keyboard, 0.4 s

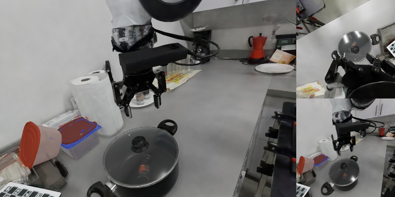R -43 220 364, -2 100 -2, -90 -3 -44, 80. Camera 483, -6 45 89, 99 14 0

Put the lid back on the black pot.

> a1 f1
